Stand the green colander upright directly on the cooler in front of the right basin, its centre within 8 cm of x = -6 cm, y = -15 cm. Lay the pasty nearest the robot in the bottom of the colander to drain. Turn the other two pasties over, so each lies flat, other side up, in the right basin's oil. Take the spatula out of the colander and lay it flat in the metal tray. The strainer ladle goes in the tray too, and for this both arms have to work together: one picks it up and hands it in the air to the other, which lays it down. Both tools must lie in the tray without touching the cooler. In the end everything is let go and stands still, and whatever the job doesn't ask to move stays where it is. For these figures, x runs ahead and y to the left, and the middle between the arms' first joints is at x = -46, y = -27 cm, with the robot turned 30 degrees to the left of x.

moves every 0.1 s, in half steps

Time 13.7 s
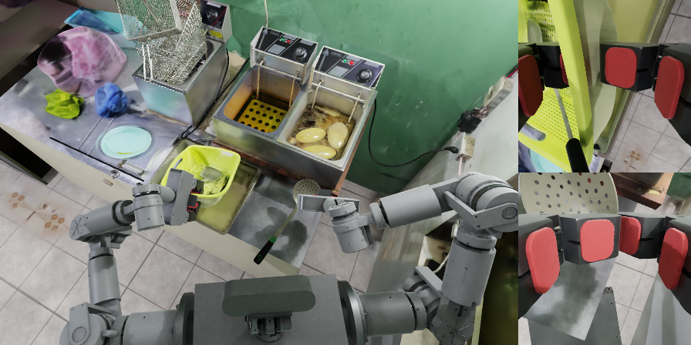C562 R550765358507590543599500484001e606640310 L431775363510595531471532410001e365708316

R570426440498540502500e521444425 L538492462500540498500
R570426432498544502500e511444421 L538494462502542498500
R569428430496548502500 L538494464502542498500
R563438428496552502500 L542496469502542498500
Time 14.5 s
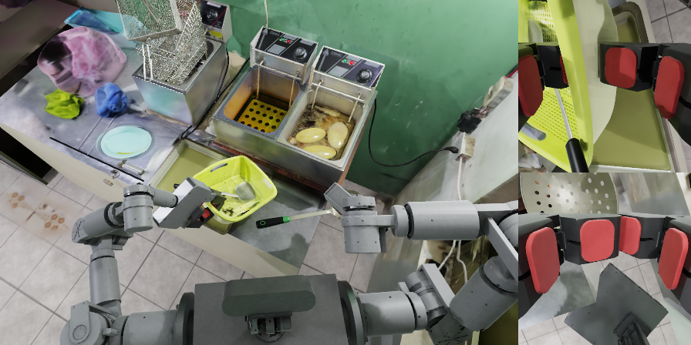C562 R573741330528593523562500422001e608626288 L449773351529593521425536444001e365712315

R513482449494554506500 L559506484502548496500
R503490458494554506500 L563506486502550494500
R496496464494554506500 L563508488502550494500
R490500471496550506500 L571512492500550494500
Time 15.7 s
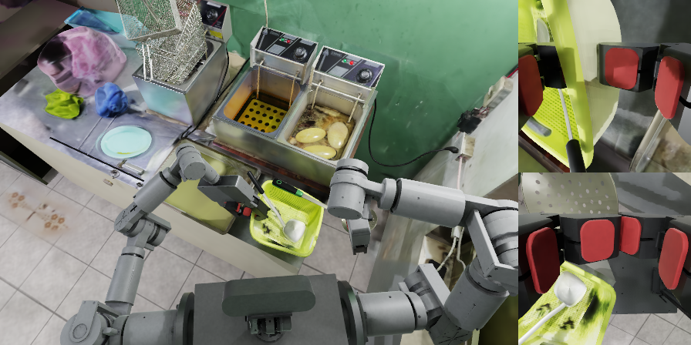C562 R571739318528596498504497400001e601626288 L489788350545588485416547526001e395714321

R500528502 L504556500
R502532502502500502500 L502540498
R502532504 L500530498
R502532504502500502500 L500512500500500500540
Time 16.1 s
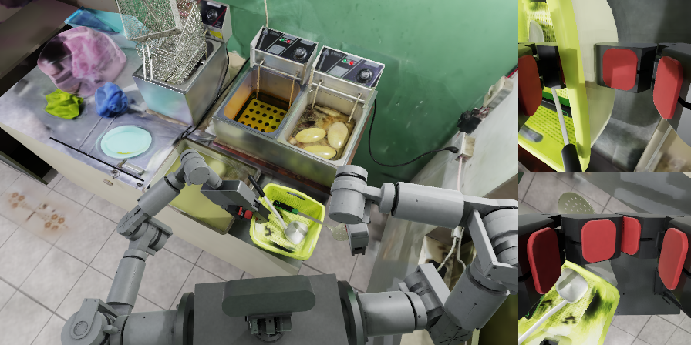C562 R571746319527596499504498400001e602626289 L490796350545588484416548527001e395718320

R502534502 L500498500498498500540
R502532502500500504500 L500488500500498500540
R500530504 L500486500
R500516502e500498496 L500480500500500500507
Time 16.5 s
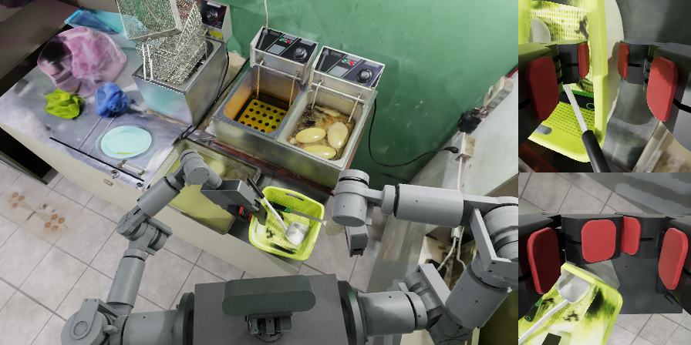C562 R571752319525597499504498400001e603627290 L490794350545588485416548526047e395717321

R500504500e497496492 L500474500
L496462502498498500500
L492454501498494502515
L482428505498486504508
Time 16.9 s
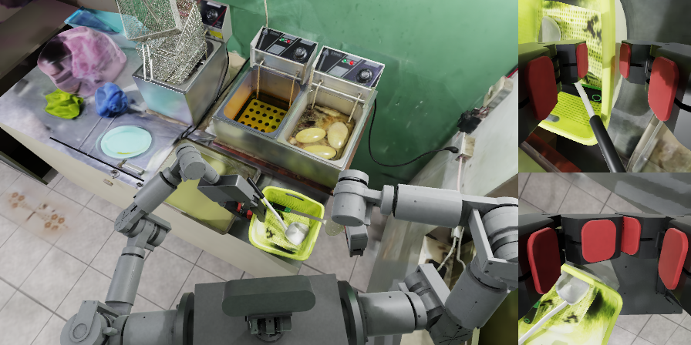C562 R572752319525597499504498400001e603626290 L489785351545588485415547522054e394712322

L476406506498482504509e477440509
L470388504498472506506e468430506
L466380498498462506507
R480500505 L460380493495452508507
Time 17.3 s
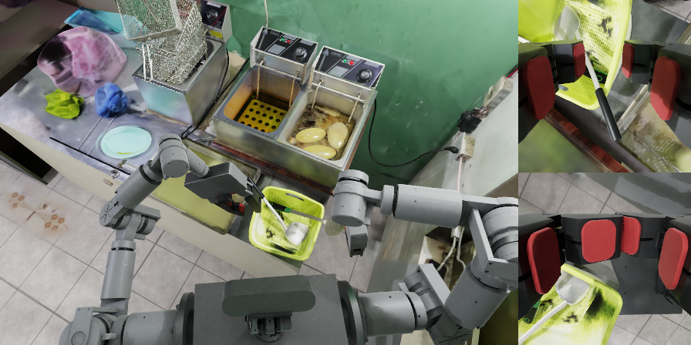C562 R571752320525597499504498400001e602627290 L482762351543590494410544500062e389698323

R461500508 L456376491494446508513
R439498512 L475380490494436506507
R427498515 L493388490496428504514
R419500515 L541424493496428500516
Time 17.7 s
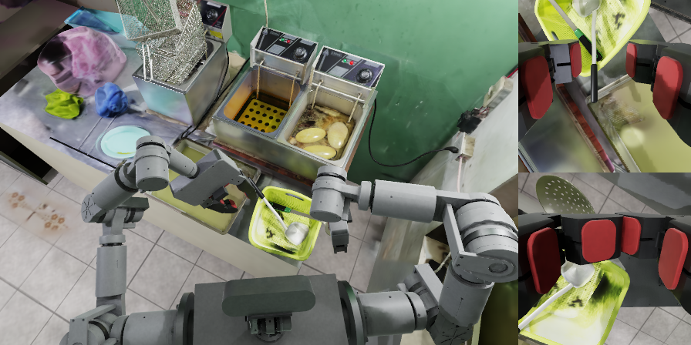C562 R557752323524597499504498400001e591629294 L479738350539591511420539455076e388681321

R421500515 L582462497496428498524
R427500513 L592488498498438496514
R431500512 L586496500500450496512
R447500511e460532530 L564498500500464496508
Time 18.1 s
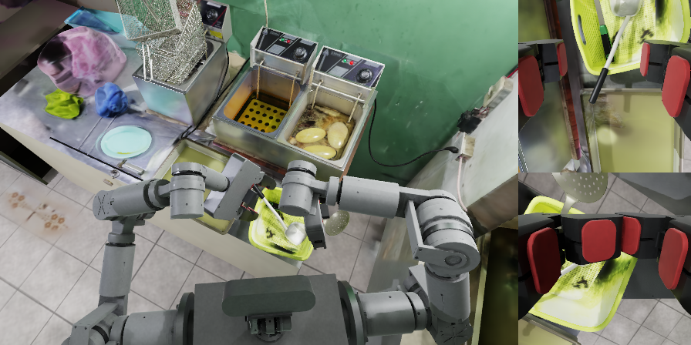C562 R541751326524597499504498400001e577634297 L496735349534591524447539425104e401671319

R461500508e474530530 L546500501500476498506
R484500505 L522500501500488498500
L506500498e500488496
Le496490496
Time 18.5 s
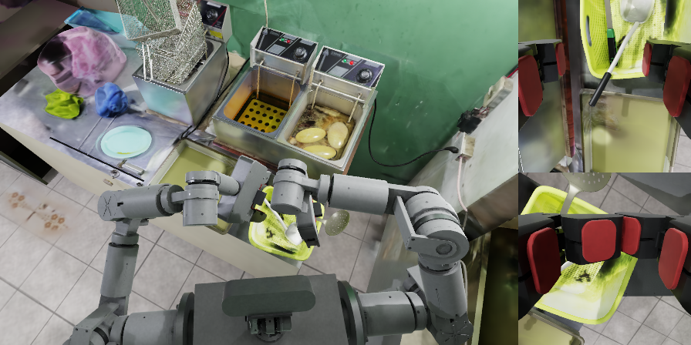C562 R538751327524597500504499400001e575637301 L500735350532591527454540421106e405669318

hold
hold
hold
R506482498504506506514 L512516501498500498500
R510464497507510510508 L522532501496500496500
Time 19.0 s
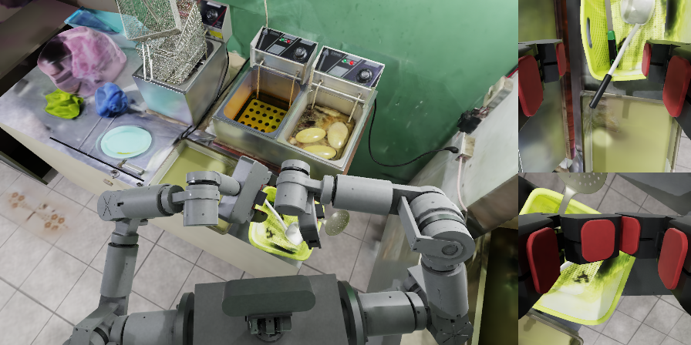C562 R539750326523597500502499400009e579635299 L502737350533590527454540421106e405669318

R516434495511516521518 L532548502494502496500
R522414493514522529506e628448446 L540554503492502494500
R532400498514528537521e657458432 L542558501493502492500e499528508
R538396502513530541533 L542558503492502494500e498524506
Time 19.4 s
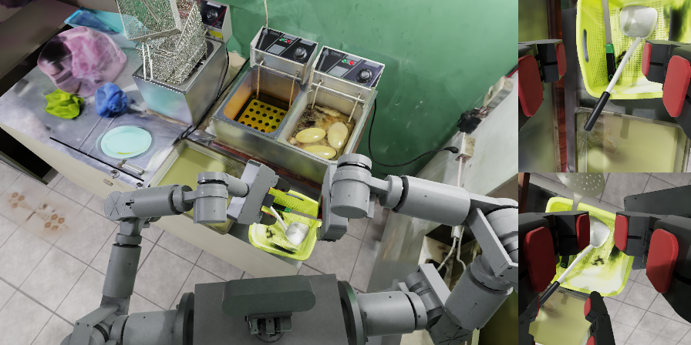C562 R545732325502600507484507402025e605627287 L510748350538590522455539419106e406677320

R544400507513534545518 L540558503490502493500
R549406511511534547534 L540560501492502494500
R547420513507530543515 L540562503492500494500
R541432513504526538518 L540562503492502494500
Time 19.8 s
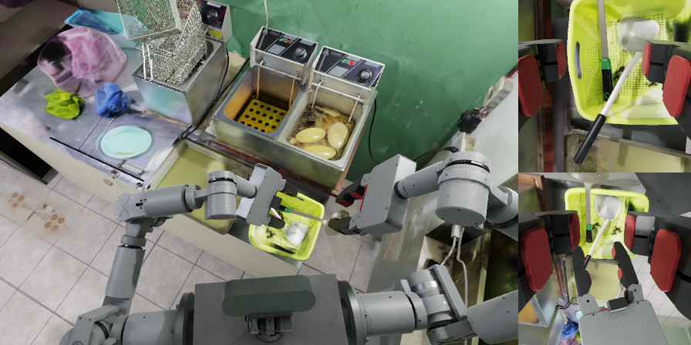C562 R554714327473595517459505409062e636631272 L518760351542589516456536418106e408684321

R529452510502518528506 L536560502492502494500e504530504
R520466505501512520516 L536558504492502494500e504526502
R510484501499506510500 L528544504494500496500
R504494500500502502510 L518532501496500498500
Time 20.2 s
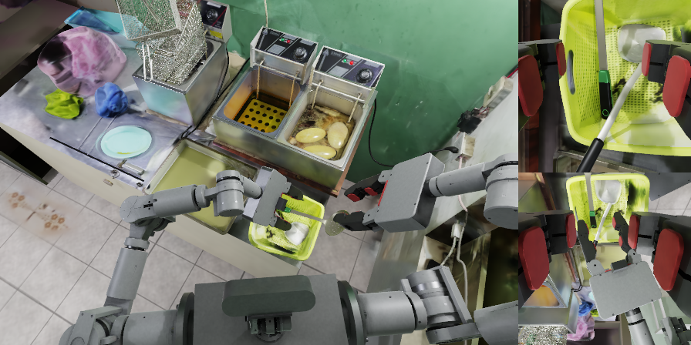C562 R557708328463591520452499412073e646637267 L524771351546588512457534416106e409690322

L510516499
L502506500
R500500500500500500513
hold
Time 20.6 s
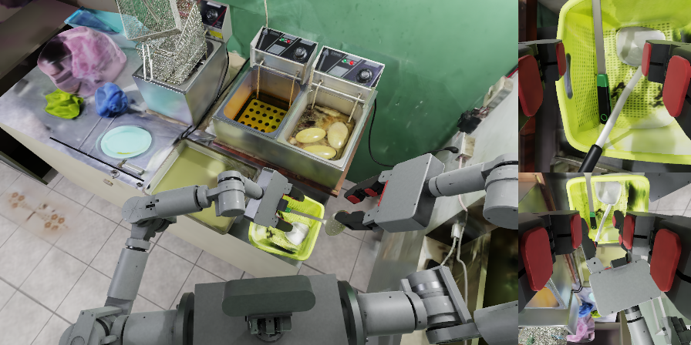C562 R558708328464591519452500412066e646637267 L525772351546588511457533416106e410691322

R500500500500500500506
hold
hold
R500500500500500500512
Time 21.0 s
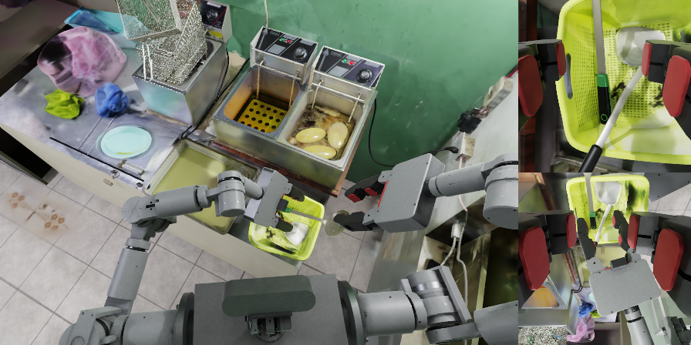C562 R558708328463591519452499412073e646637267 L525772351546588511457533416106e410691322

hold
hold
R500500500500500500513
hold
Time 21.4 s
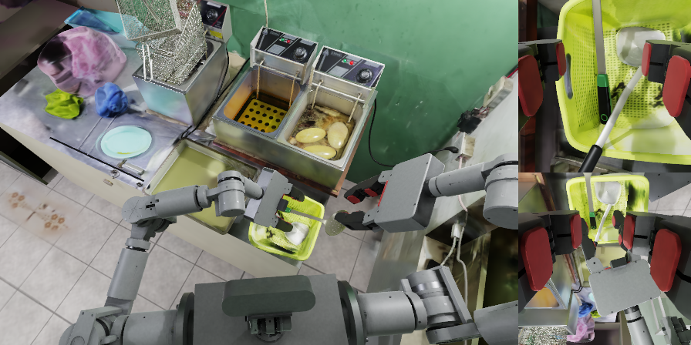C562 R558708328463591519452499412066e646637267 L525772351546588511457533416106e410691322

R500500500500500500506
R500500500500500500507
hold
R500500500500500500510
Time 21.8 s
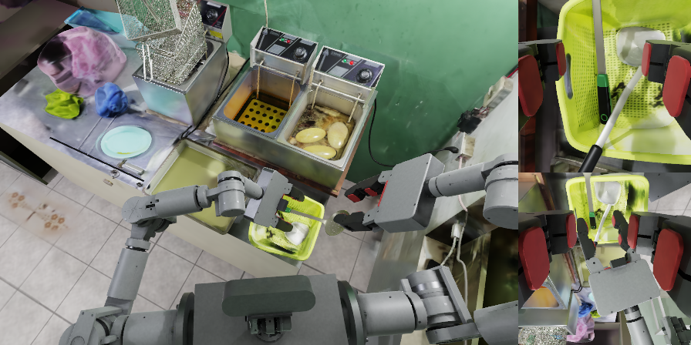C562 R558708328463591519452499412074e646637267 L525772351546588511457533416106e410691322

hold
hold
R500500500500500500515
hold
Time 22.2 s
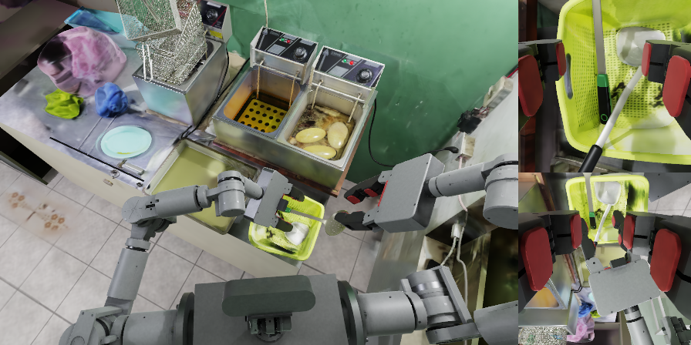C562 R557708328463591519452499412066e646637267 L525772351546588511457533416106e410691322

R500500500500500500506
R500500500500500500505
hold
R500500500500500500513
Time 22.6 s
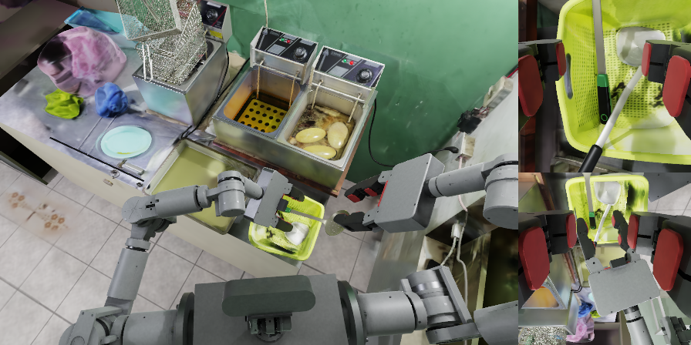C562 R557708328463591519452499412073e646637267 L525772351546588511457533416106e410691322

hold
hold
R500500500500500500511
hold
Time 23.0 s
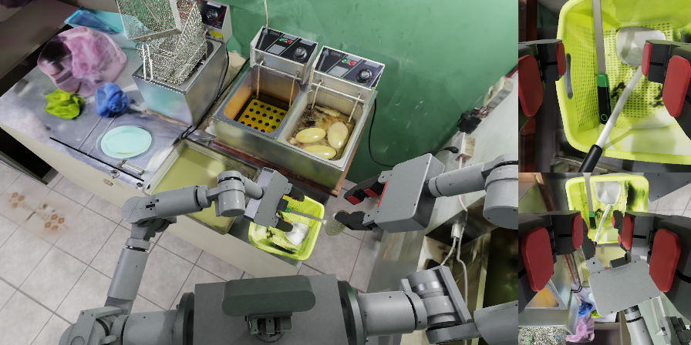C562 R557708328463591519452499412066e646637267 L525772351546588511457533416106e410691322

R500500500500500500509
hold
hold
R500500500500500500514
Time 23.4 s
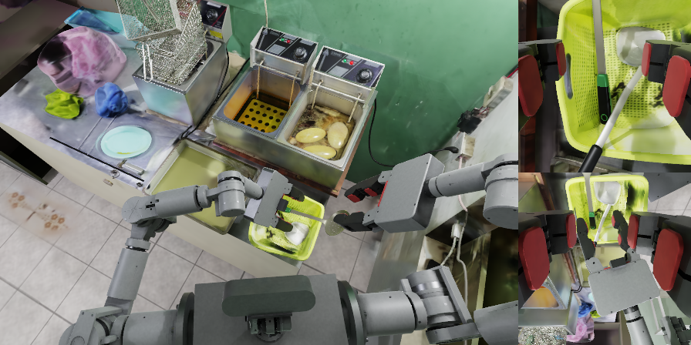C562 R557708328463591519452499412071e646637267 L525772351546588511457533416106e410691322

hold
hold
R500500500500500500509
hold
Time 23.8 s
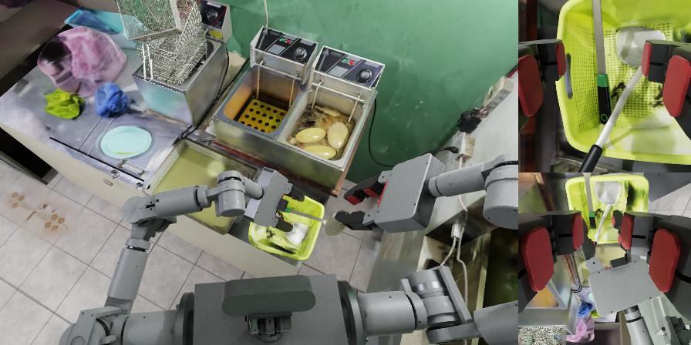C562 R557708328463591519452499412066e646637267 L525772351546588511457533416106e410691322

R500500500500500500510
hold
hold
R500500500500500500513
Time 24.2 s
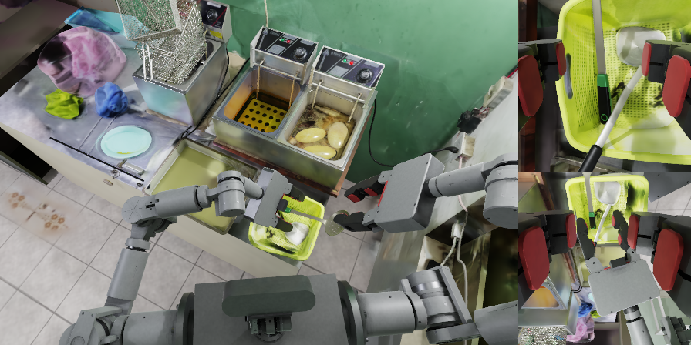C562 R557708328463591519452499412072e646637267 L525772351546588511457533416106e410691322

hold
hold
R500500500500500500511
hold
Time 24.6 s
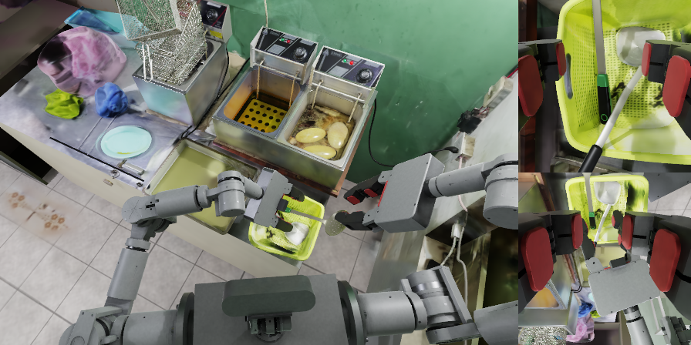C562 R557708328463591519452499412066e646637267 L525772351546588511457533416106e410691322

R500500500500500500509
hold
hold
R500500500500500500513
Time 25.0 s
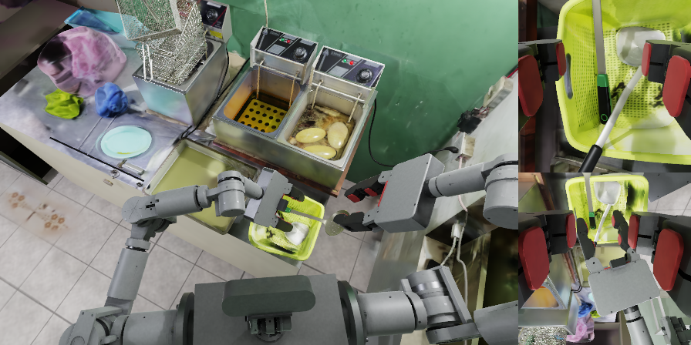C562 R557708328463591519452499412071e646637267 L525772351546588511457533416106e410691322

hold
hold
R500500500500500500509
hold
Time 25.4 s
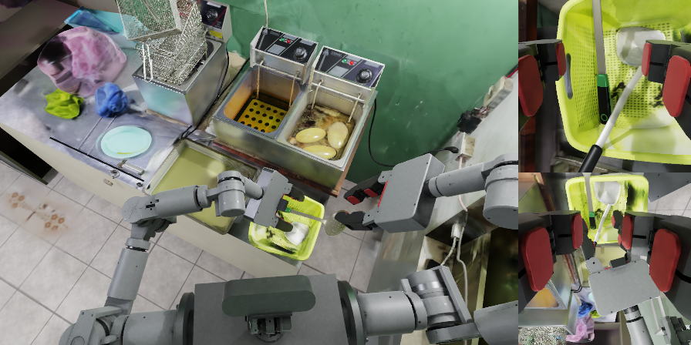C562 R557708328463591519452499412066e646637267 L525772351546588511457533416106e410691322

R500502500500500500509
hold
hold
R500500500500500500515
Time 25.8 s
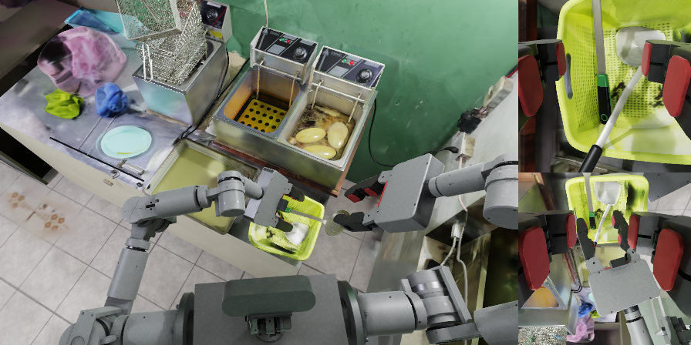C562 R557708328463591519452499412070e646637267 L525772351546588511457533416106e410691322

hold
hold
R500500500500500500508
hold
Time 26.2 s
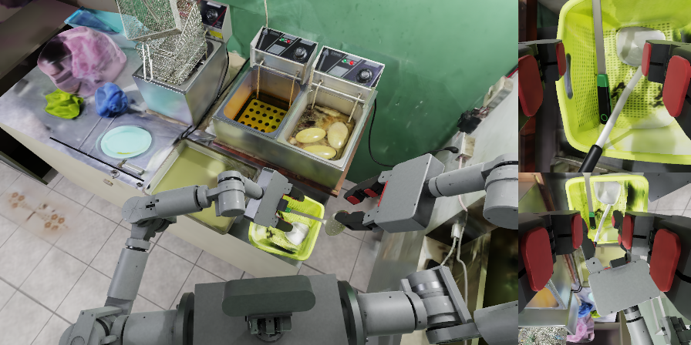C562 R557708328463591519452499412066e646637267 L525772351546588511457533416106e410691322

R500500500500500500508
hold
hold
R500500500500500500511
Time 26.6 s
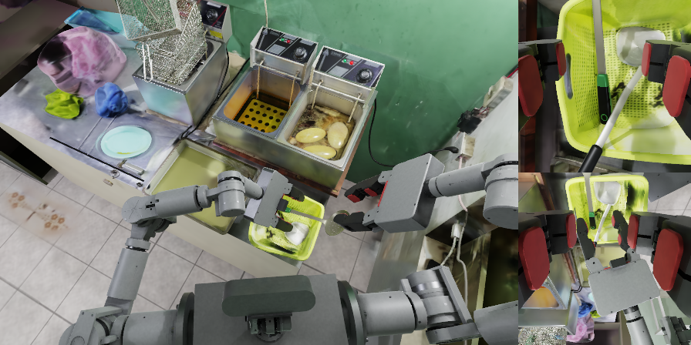C562 R557708328463591519452499412072e646637267 L525772351546588511457533416106e410691322

hold
hold
R500500500500500500511
hold
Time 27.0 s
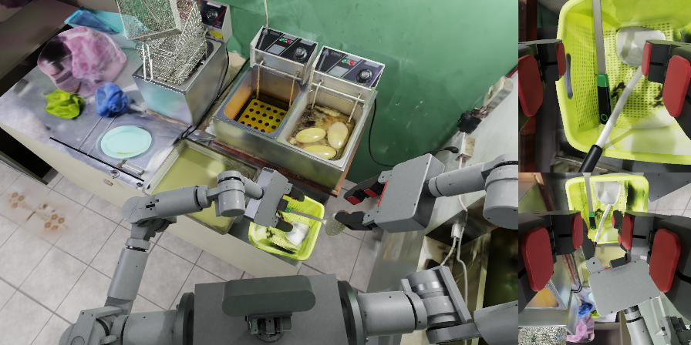C562 R557708328463591519452499412066e646637267 L525772351546588511457533416106e410691322

R500500500500500500509 L510516503500500500481
L516532505500500500481
L522542503502500500477
R500500500500500500515 L524548506502500500477
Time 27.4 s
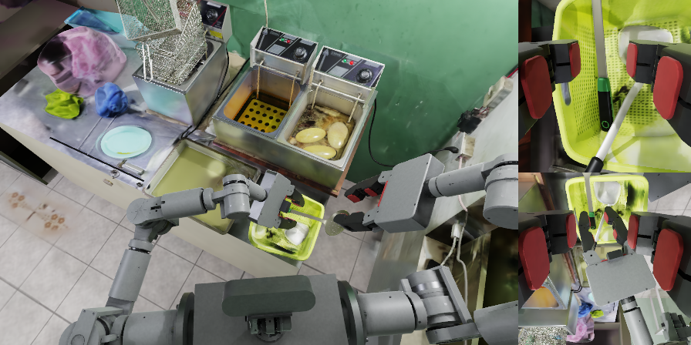C562 R557708328463591519452499412068e646637267 L529779352546588512457534417063e413694322

L524546506500500500483
R500500500500500500506 L524542506500500500487e522504495
L522538503500500500520e520500495
L518536503500500500494
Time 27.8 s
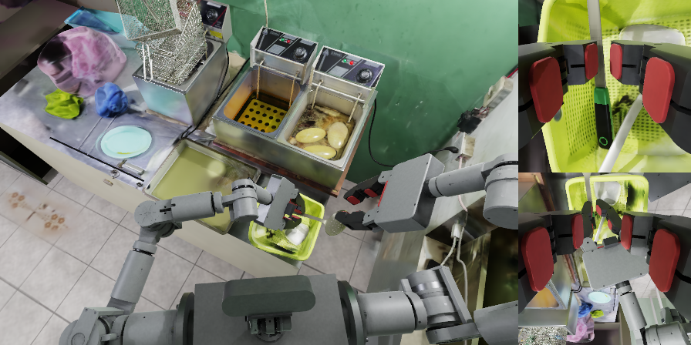C562 R557708328463591519452499412066e646637267 L533788353546588512457534416036e417697321

R500500500500500500509 L518532503500500500510
L516534503
L500500500
R500500500500500500515 L500500500500500500514
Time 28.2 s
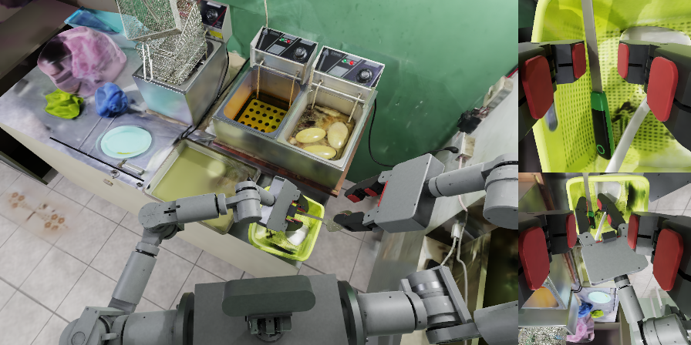C562 R557708328463591519452499412068e646637267 L535790353546588512457534416045e418698320

L504506502
R500500500500500500506 L502508500
L500500498500500500517
hold
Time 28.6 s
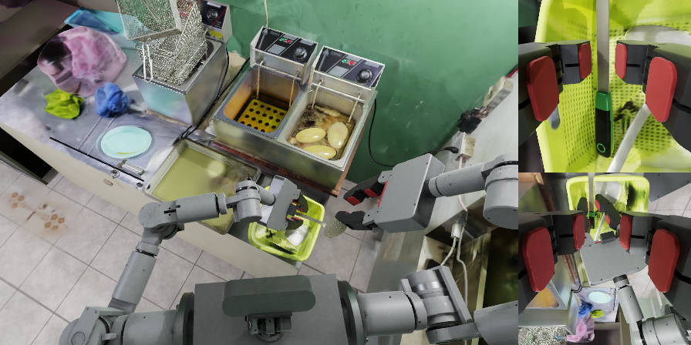C562 R557708328463591519452499412064e646637267 L535791354546588512457534416035e419698320

R500500500500500500512
L500500500500500500512
hold
R500500500500500500509
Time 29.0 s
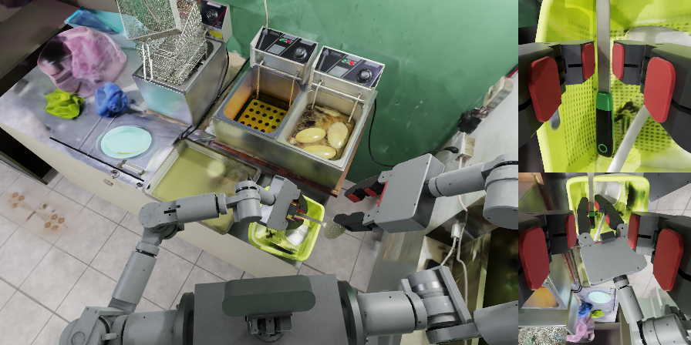C562 R557708328463591519452499412066e646637267 L535791354546588512457534416038e419698320

L500500500500500500512
R500500500500500500511
hold
L500500500500500500512
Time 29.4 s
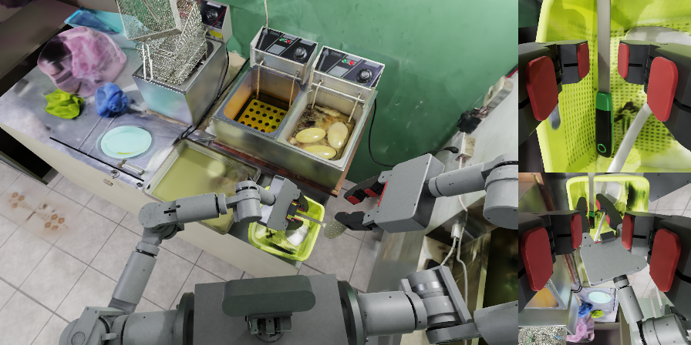C562 R557708328463591519452499412067e646637267 L535791354546588512457534416042e419698320

R500500500500500500513
hold
R500500500500500500506 L500500502500500500512
hold
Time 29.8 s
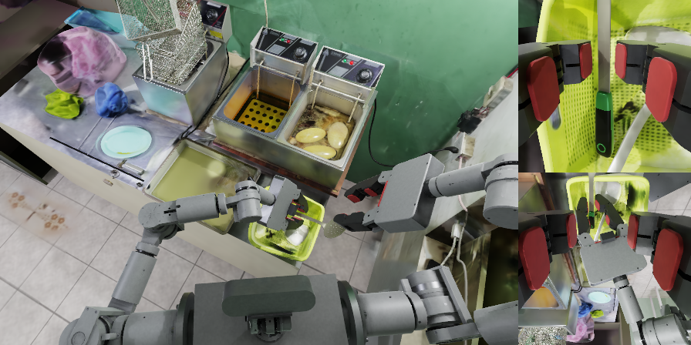C562 R557708328463591519452499412065e646637267 L535791354546588512457534416035e419698320

L500500500500500500505
R500500500500500500510 L500500500500500500512
hold
hold
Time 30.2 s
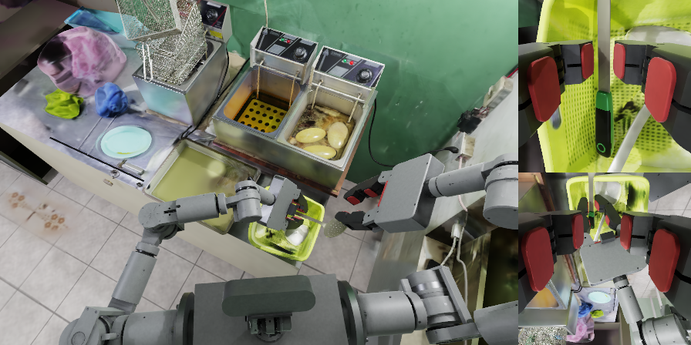C562 R557708328463591519452499412065e646637267 L535791354546588512457534416040e419698320

R500500500500500500514 L500500498500500500508
hold
L500500500500500500506
R500500500500500500508 L500500502500500500506
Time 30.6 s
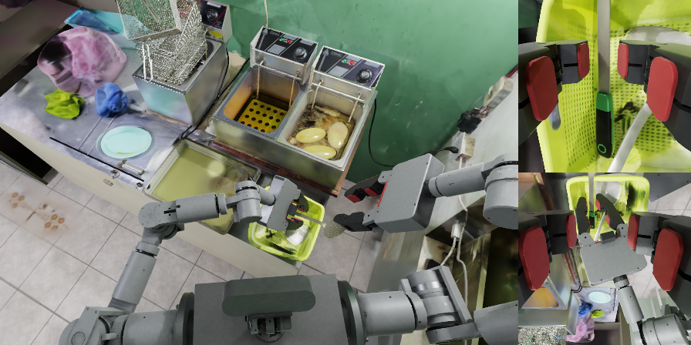C562 R557708328463591519452499412067e646637267 L535791354546588512457534416039e419698320

hold
R500500500500500500508 L500500500500500500507
L500500500500500500505
hold
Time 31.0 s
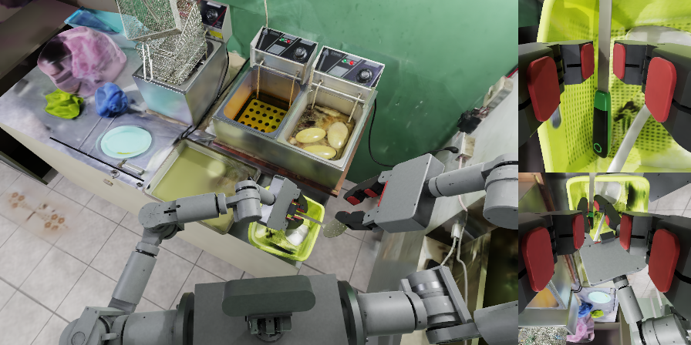C562 R557708328463591519452499412064e646637267 L535791354546588512458534416036e419698320

R500500500500500500510 L500500500500500500507
L500500500500500500505
hold
R500500500500500500514 L500500500500500500508
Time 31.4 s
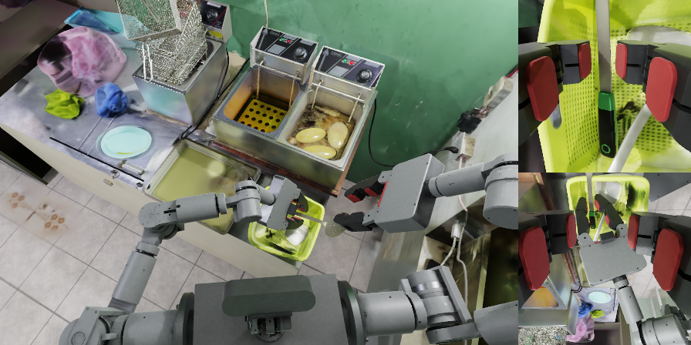C562 R557708328463591519452499412069e646637267 L535790355546588512458534416043e419698320

hold
R500500500500500500505
R500500500500500500506 L500500500500500500506
hold
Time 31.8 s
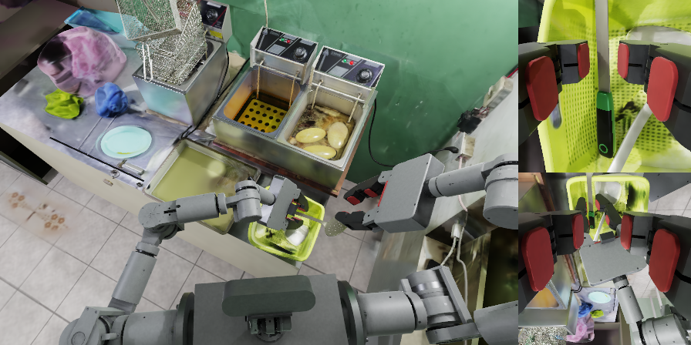C562 R557708328463591519452499412065e646637267 L535790355546588512458534416040e419698320

R500500500500500500511
L500500500500500500505
L500500500500500500509
R500500500500500500513
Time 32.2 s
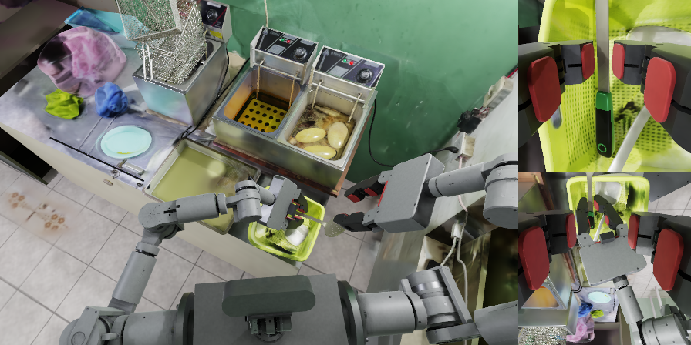C562 R557708328463591519452499412069e646637267 L535790355547588512458534416035e419698320

L500500500500500500506
R500500500500500500506 L500500500500500500507
R500500500500500500505
L500500500500500500507
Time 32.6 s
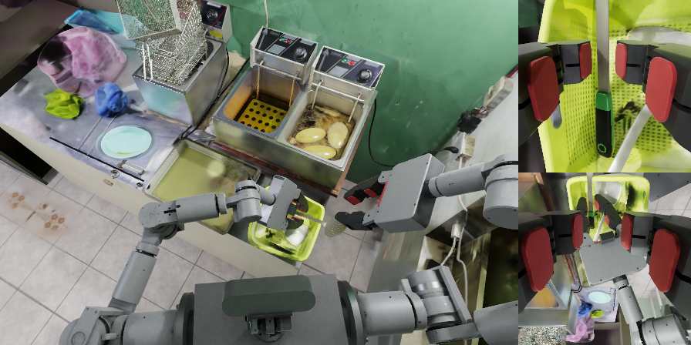C562 R557708328463591519452499412066e646637267 L535790355547588512458534416042e419698320

R500500500500500500509 L500500500500500500505
hold
L500500500500500500508
R500500500500500500516
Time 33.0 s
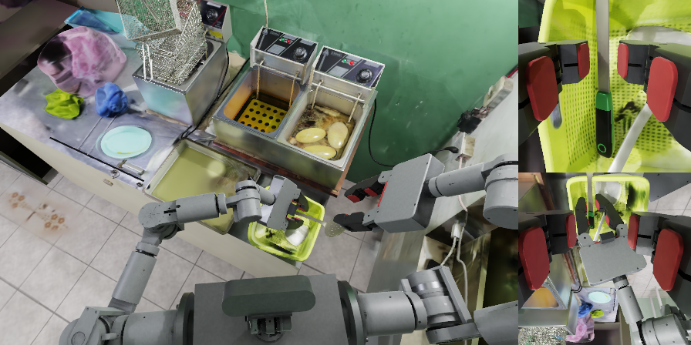C562 R557708328463591519452499412068e646637267 L535790355547588512458534416036e419698320

hold
R500500500500500500507 L500500500500500500510
hold
hold
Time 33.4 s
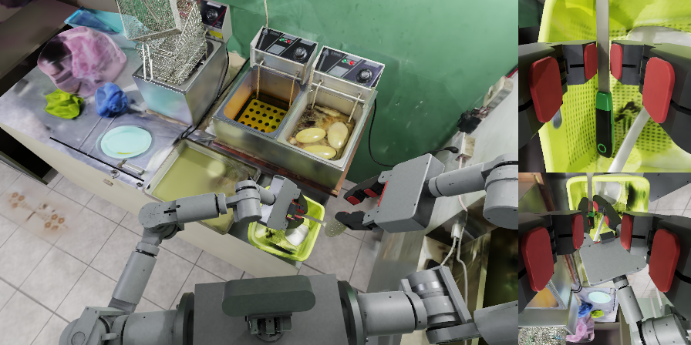C562 R557708328463591519452499412066e646637267 L535790355547588512458534416036e419698320

R500500500500500500509 L500500500500500500509
hold
hold
R500500500500500500514 L500500500500500500508
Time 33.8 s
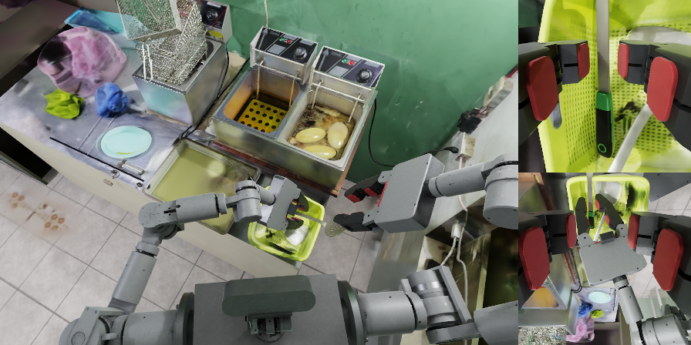C562 R557708328463591519452499412071e646637267 L535790355547588512458534416044e419698320

hold
hold
R500500502500500500509 L500500500500500500510
hold
